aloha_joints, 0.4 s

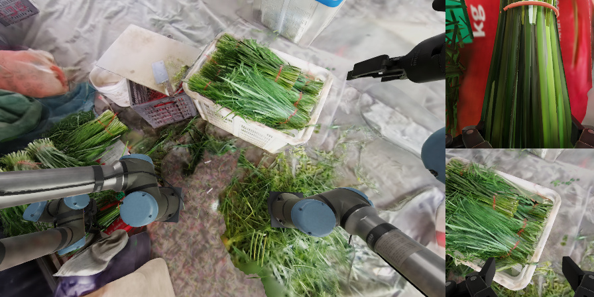R joints -73 -55 -110 -77 84 16, 378 -357 630, 50 2 -86, 0 -100 -2, 87. L joints 23 -128 -133 -14 110 163, -119 686 55, -28 -23 -93, -72 -59 36, 88. Camera 77 2 942, 28 3 -96, 4 -100 -2
[0.403, -2.230, -2.316, -0.246, 1.917, 2.841, 1.00, -1.275, -0.954, -1.921, -1.347, 1.464, 0.271, 0.99]

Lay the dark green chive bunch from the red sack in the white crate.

[0.403, -2.232, -2.317, -0.243, 1.919, 2.841, 0.54, -1.275, -0.954, -1.921, -1.347, 1.464, 0.271, 0.99]
